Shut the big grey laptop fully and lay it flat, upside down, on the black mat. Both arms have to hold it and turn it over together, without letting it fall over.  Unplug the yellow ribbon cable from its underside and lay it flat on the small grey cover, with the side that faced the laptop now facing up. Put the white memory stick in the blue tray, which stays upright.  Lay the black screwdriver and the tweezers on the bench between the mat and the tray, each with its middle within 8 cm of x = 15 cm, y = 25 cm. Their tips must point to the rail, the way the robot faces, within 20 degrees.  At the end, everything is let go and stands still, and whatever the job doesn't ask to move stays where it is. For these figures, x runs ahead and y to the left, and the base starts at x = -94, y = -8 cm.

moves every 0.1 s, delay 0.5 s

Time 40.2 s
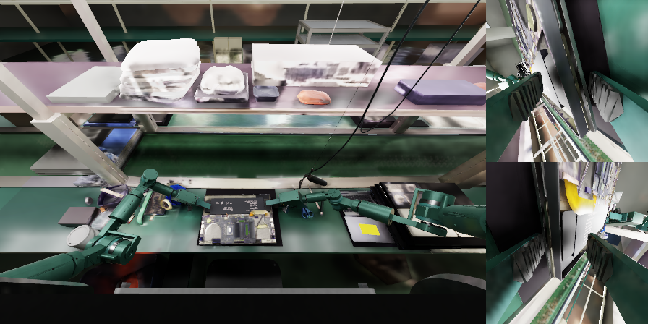C551 R533696339416554509445417489055e641620290 L451697337580560490446577534057e389637276 E500550

R507480482527483497500 L489479480524518498500
R504480482532478496500 L488478478528522499500e493506478
R502482483534475495500 L487476479532525501500e491505479
R498487488534473494500 L484480482532525505500
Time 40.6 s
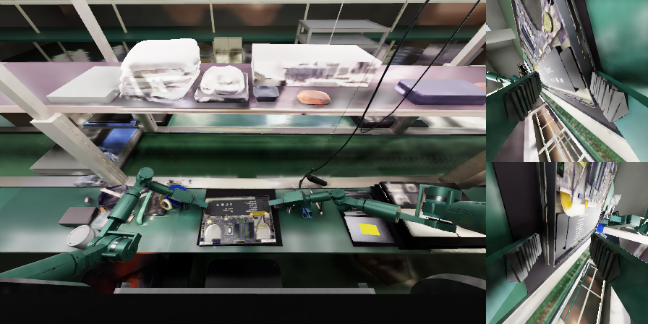C551 R537693338416554508446418482059e646617291 L447693337580559491449575542059e388637274 E500550

R497494493533472493500 L480485484532525507500
R495496495533472492500 L476487486533525509500
R495497496533472492500 L475487487533525510500
R494497497533471492500 L474488488532525511500
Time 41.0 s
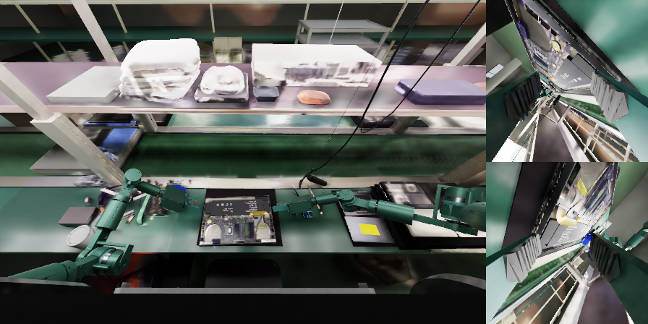C551 R538685330417555507456442432059e652613290 L442683329578562492473546585059e383639267 E500550

R494498497533471492500 L474489489533525510500
R493498498533471492500 L473490489533525510500
R493499498533471492500e492499509 L473491489532524510500
R492499498534470492500e491501507 L473492491533524510500
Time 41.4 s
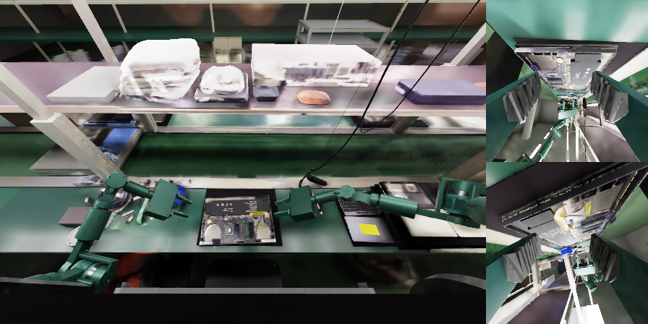C551 R537683327422563502489490401059e653610294 L433676323567574498511493599059e374639259 E500550

R492500499533471492500 L472494492533524510500
R492500499532472492500 L467497493525522511500
R492500499533471492500 L462500492519520512500e469480476
R492500500531469492500 L454503496511518514495e468479495
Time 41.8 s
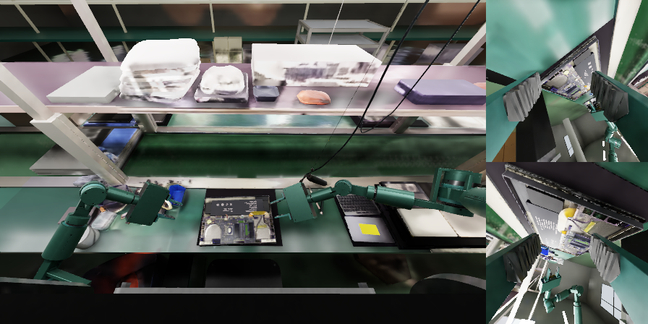C551 R534682326430571503534537414059e650606300 L422671320558580514551451570059e360635247 E500550

R493501500529469490500 L448507497503514517495
R493503500523467487500e479495517 L445510502500512518493
R492504502519465484500e470491523 L442514504498512518495
R491503503515465482500 L441516505498511518493
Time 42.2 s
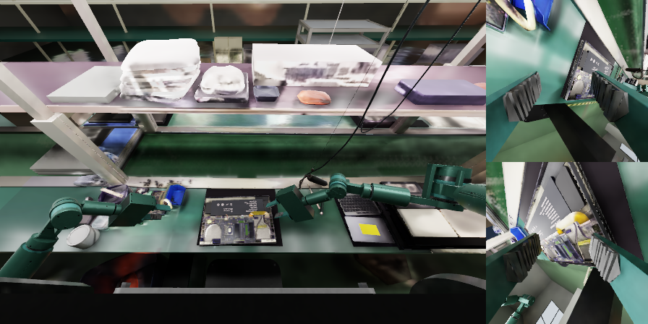C551 R531682325436576511569563463059e645606304 L408669318553580529578441521059e346628235 E500550

R491504503514463480500 L441516506499511519495
R492504504514463480500 L443517506499511519494
R492505504514462480500e447490516 L443518506498511518495
R491505505514463480500e446493510 L456518504498508514495
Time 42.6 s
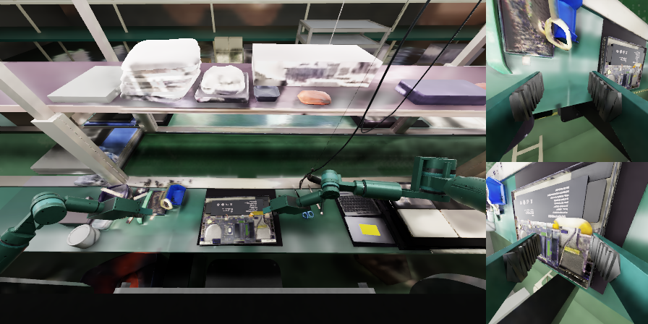C551 R528683325446584510583550525059e635602311 L385673317536591521593463499051e333619238 E500550

R490506504514463480500 L468519503499505510500
R492505505513466481500 L482516501500502505500
R492504505512468482500 L493512500
R494504503509476487500 L498506499
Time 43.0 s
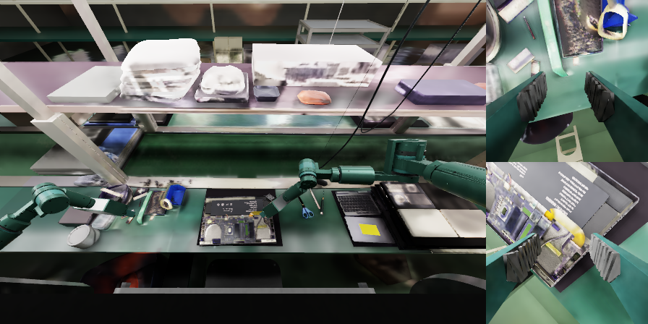C551 R525686326470595506563515576059e615596321 L361680320513598514598490480043e326612244 E500550

R495502502506483492500 L499502499
R498501501503492496500
Re499504498
hold
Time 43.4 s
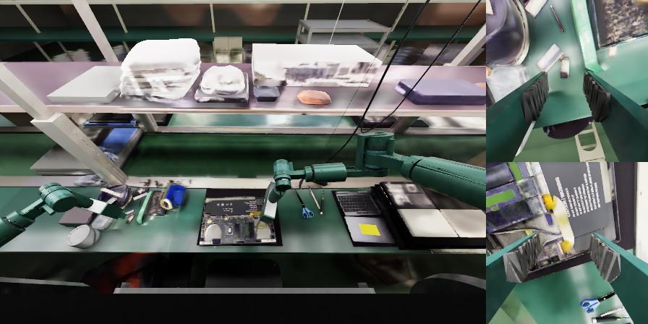C551 R523689328494599516516485598059e595592323 L352686321504599514597499474041e324610246 E500550

hold
hold
hold
R499503499501499500492 L500504500
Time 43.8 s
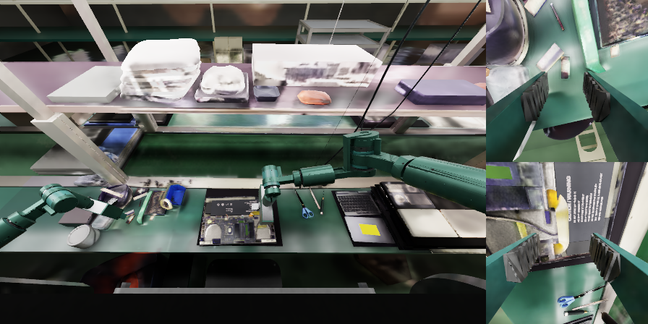C551 R521689329499598522501478598059e587591322 L352687321504599514597499474040e324610245 E500550

R498505498503498500492 L499508500500501501500
R497508497505498500479 L499515500499502501494
R495510496506498500482 L499520501499502501494
R495510495506498500474 L500520501500501500494
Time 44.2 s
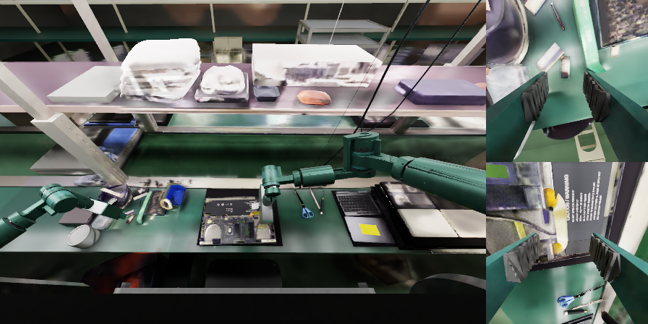C551 R522690329499598522501478598059e587592322 L352687321504599514597499475040e325610245 E500550

R495511495506498500481 L500520500
R497510497504498500485 L500518500
R498509499502499500492 L500515500500501501500
R499507501 L500512500
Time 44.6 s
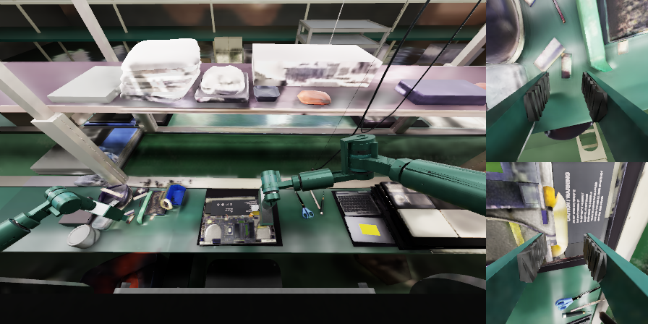C551 R521693329499596528499472596036e585594320 L351693321503599512596500473036e326611245 E500550

R499506502 L500511500
R500504504 L500508500
R500503505 L501506500
R500502505 L501503500500500499476
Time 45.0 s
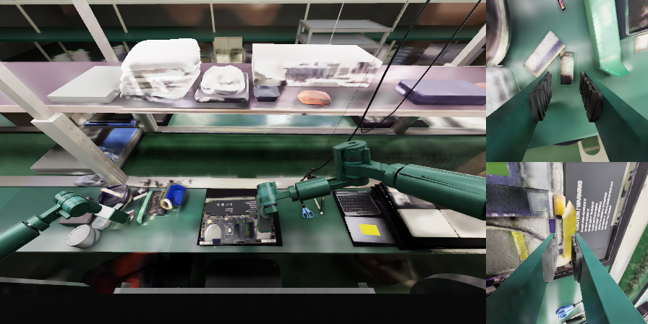C551 R519696327498594534496466594014e582597318 L351700321503599512596501472032e328614245 E500550

R499500504 L500501500500500500476
R499499504 L500500500500499500485
R500498503498500500500 L500500500500499500491
R500497502497500500500 L500500500500500500491
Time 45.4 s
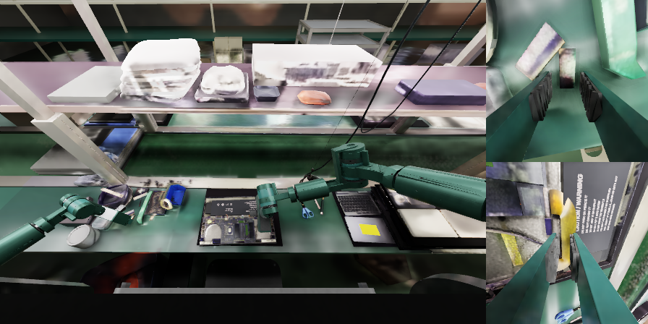C551 R519698328498594534496466594013e582598317 L351704321503599513596501472032e329615245 E500550

R500497502497500500500 L500500500500500500491
R500498502
R500499502e503503499
hold
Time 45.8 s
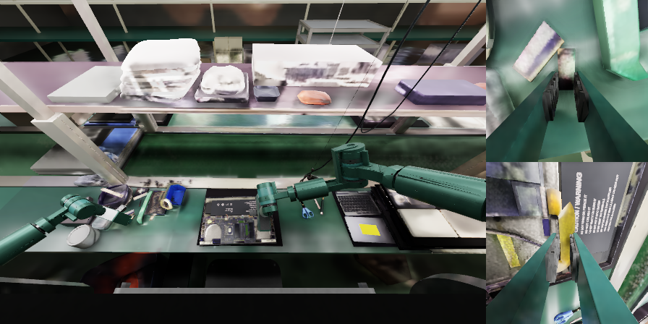C551 R519699329498595532496468595013e582597317 L351704321503599513596501473018e330615245 E500550

hold
hold
hold
R500501500502500500500 L502492502
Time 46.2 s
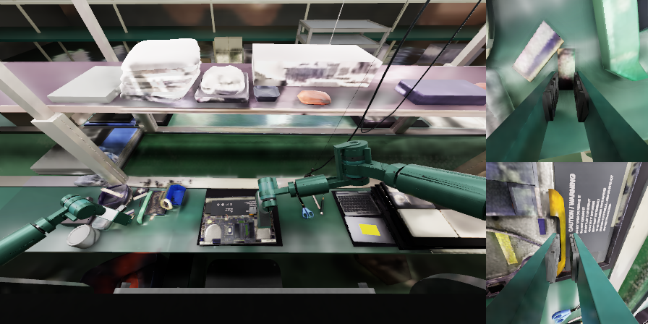C551 R518697331498595530496470595013e583597318 L351704321503599513596501473018e330615245 E500550

R500501500505500500500 L504483503
R500502500508500500500 L509472506
R500503500510500500500 L514462508
R500501502507499500500 L521464513499499500490
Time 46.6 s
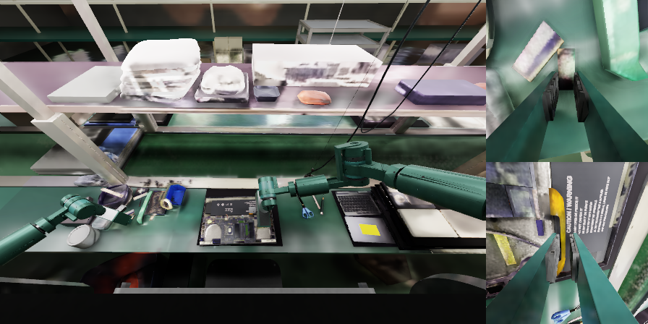C551 R519697331498595530496470595013e583597318 L351704321503599513596501473018e329615246 E500550

R499500503 L527469517499497500490
R499500504 L537479522499495500490
R500500504 L542488525498493500490
R500500500501501500494 L548494529498493500490
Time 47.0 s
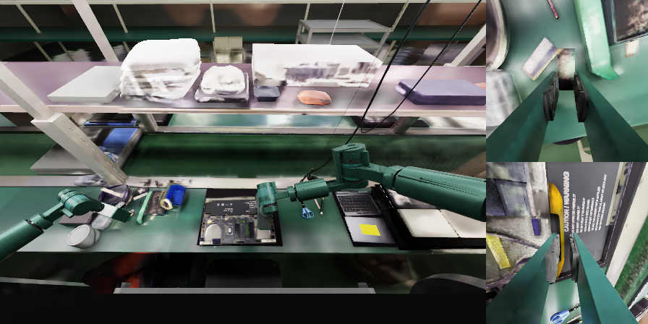C551 R519698331498592540497460592013e582598317 L355693323503599512596501473018e330615250 E500550

R500501497501501500494 L549497530498493500490
R499502497500500501491 L550498529498492500490
R499501498500500501494 L551498529498492500490
L549499528498493500490
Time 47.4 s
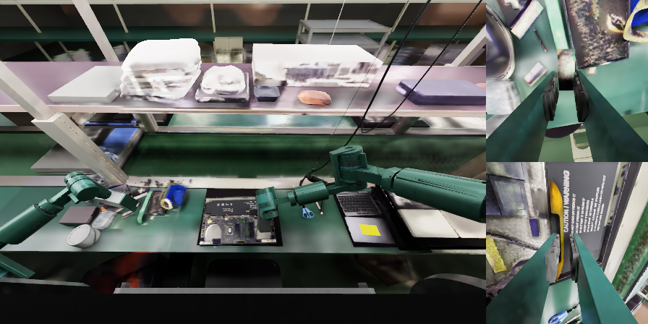C551 R519698332498591542495458591013e581599316 L369683331502600510598500481018e337619263 E500550

Re502505497 L545498526498493500490
R500496499e503504499 L533498519499495500490
R500493498 L523499514500497500490e526501514
R500486497 L511500506e515501505
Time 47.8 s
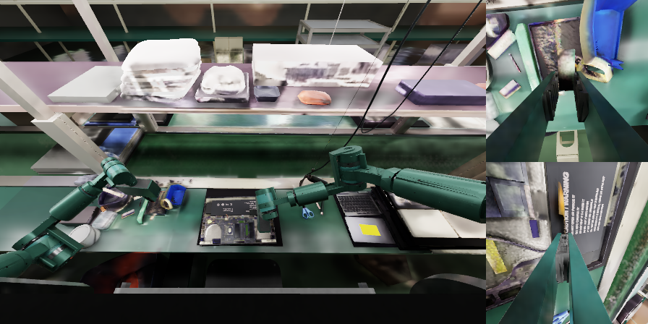C551 R519698331498591542497458591001e581600316 L390683343500600506600500493018e354624281 E500550

R500481495 L503500501
R499484496
R499489498
R500494500
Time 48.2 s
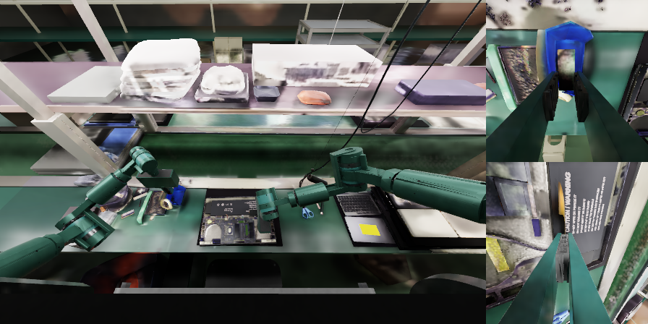C551 R519697331498591542496458591001e582600316 L404683352499600504600501502018e368625291 E500550

hold
hold
hold
hold
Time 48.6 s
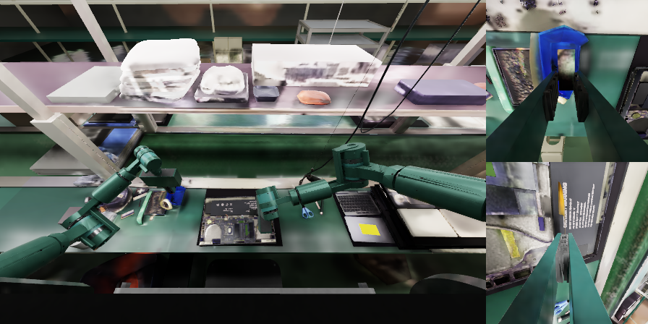C551 R519691329498591542496458591001e582598317 L406683352500600504600500502018e371625292 E500550

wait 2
R509497499 L498506501
R518494497 L497511502
R536489496 L498519503500501500490
R549486494499500499499 L498527503
R558489494495500499499 L498529501
R560491493493500500499e563490508 L499529500
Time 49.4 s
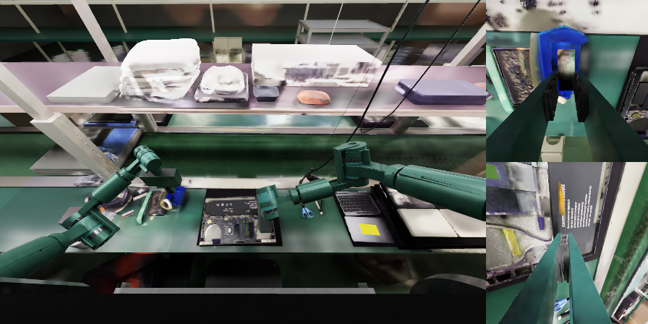C551 R520689328497591542497458591001e585596319 L405683352500600504600500502018e371625292 E500550

R563496494490502499499e568490502 L500524500
R562501492486502500499 L501519499
R563502492486502500499 L501512499
R562502492486502500499 L500508500
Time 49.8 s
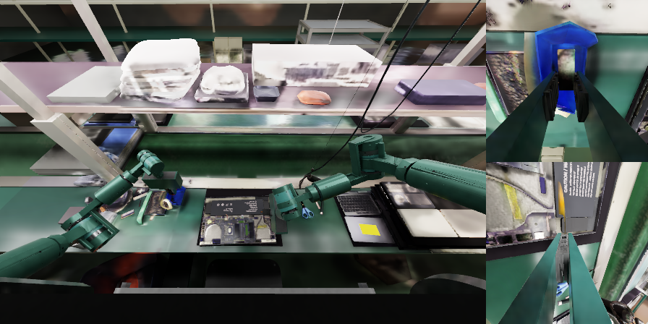C551 R539685326498592539496461592001e601593323 L404693354500600504600500501018e371626290 E500550

R562502492486502500499 L500504500500500500514
R563502492486503500499e561481476 L500501500500500500508
R562502491486502500499e555484472
R564502491486502499499
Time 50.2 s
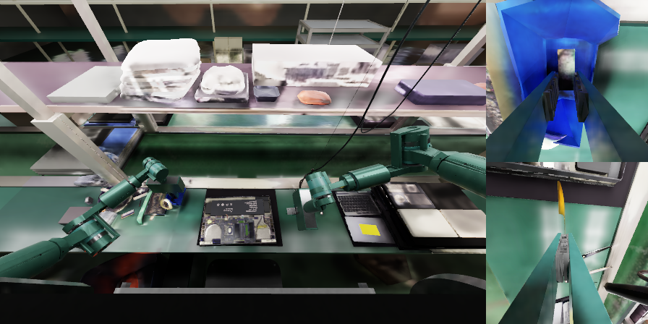C551 R565684322498598522497478598001e629586323 L404701353499600504600500501018e372627289 E500550

R564502490486503499499 L500494500
R563502491486503500499 L500487500
R562502490486503500499 L501475500
R562502490486503500499 L500466501
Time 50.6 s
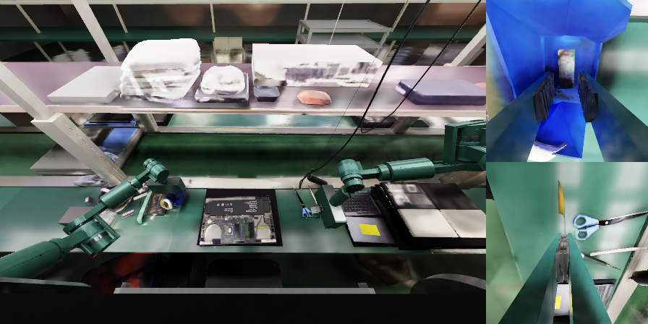C551 R591685318498600500497500600001e653576315 L404702353499600504600500501026e372628288 E500550

R560502490486502500499e516501481 L500465501
R559502489486502500499e511506485 L500465500
R550507490487502500499 L500473501
R543511492489502499499 L500482501
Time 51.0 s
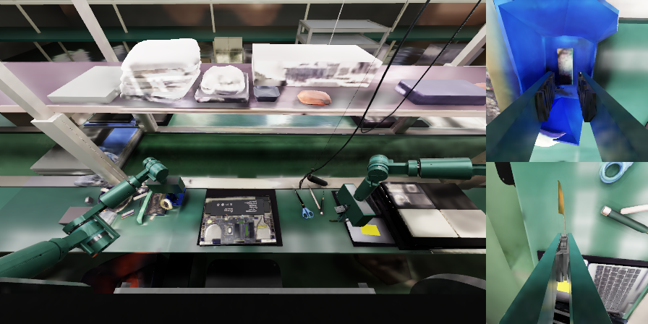C551 R617686314498598479499521598001e667570305 L404697353499600504600501501026e372627289 E500550

R528518496494501499499 L500491500
R516523497497501500499 Le505502500
R506521498 Le505502499
R501519499
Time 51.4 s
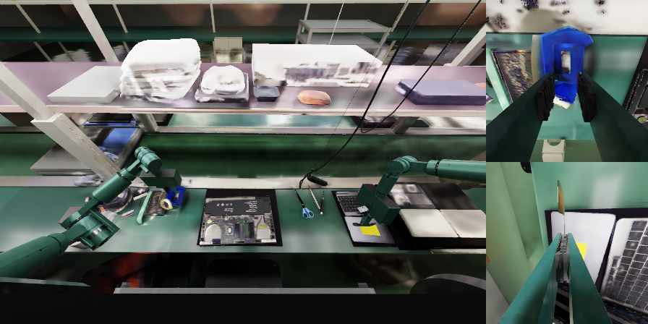C551 R643687310498592460502540592001e672571299 L404683353499600504600501501026e371625292 E500550

R499512500
R500507499
R500503500
hold
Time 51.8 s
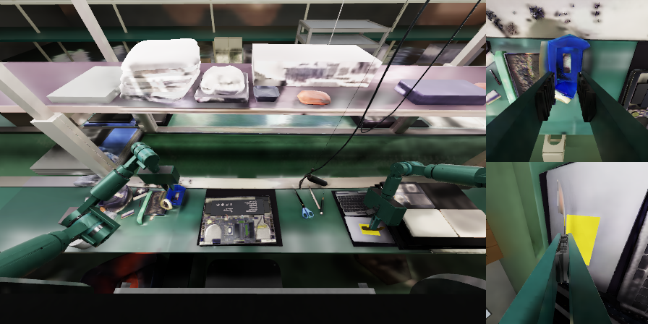C551 R652695309498589454503546588001e670577300 L404680354499600505600501501026e371624293 E500550

hold
hold
R500501500500500500514
R500501500500500500511
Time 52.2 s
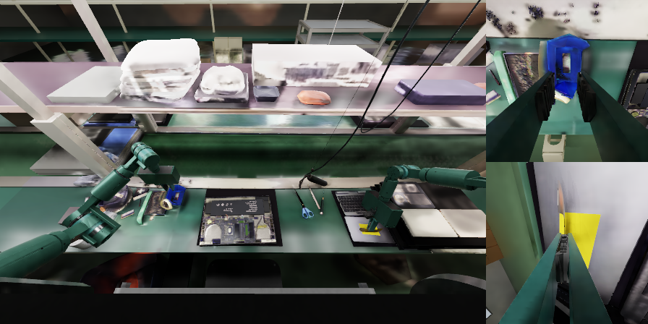C551 R651699309498588453503547588001e668580301 L404680354499600505600501501026e371625293 E500550

R500500500500500500505
hold
hold
hold
hold
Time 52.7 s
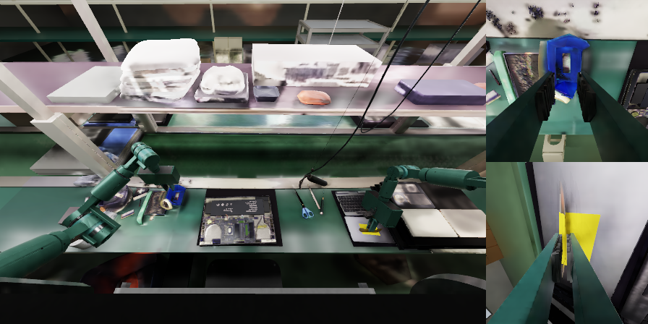C551 R651699309498589453503547588013e668580301 L404680354499600505600501501026e371625293 E500550

R500498501
R500497502
R500493504
R500490505
R499485509
R498480512501499500500
R490478515504493499500
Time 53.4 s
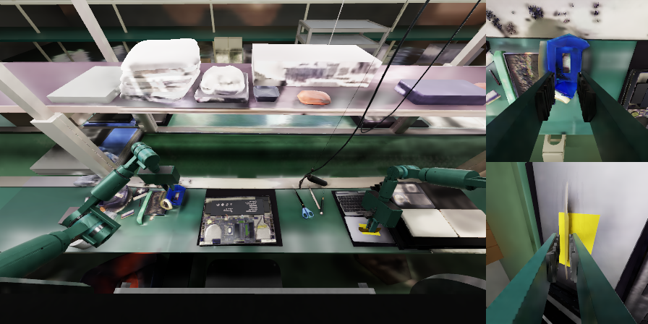C551 R651699309498589454503546588012e668579301 L404680354499600505600501501026e371625293 E500550

R484480517507487499500
R472486518512478499506
R464492518516471497506
R458496517517467497508
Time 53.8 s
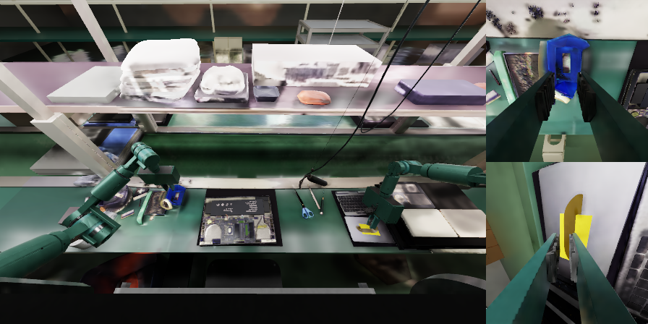C551 R651692313498589454502546589012e669576302 L404680354499600505600501501026e371625293 E500550

R454498517518466497505e485508513
R453499518518466497507e481514514
R453499518518466497505
R453499516518466498507
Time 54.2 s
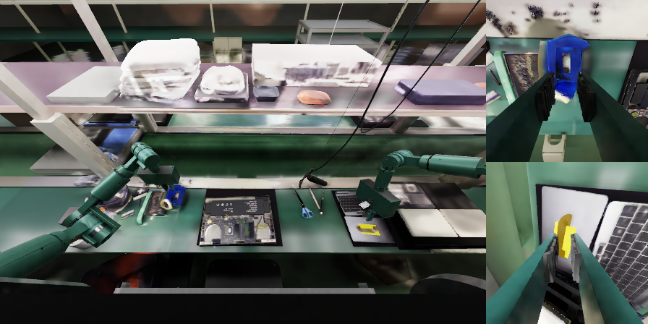C551 R640686320513595471476531592018e668571304 L404680354499600505600501501026e371625293 E500550

R453500517518466498505
R463504515514473498500
R472508514511480498500
R485510509506489499500
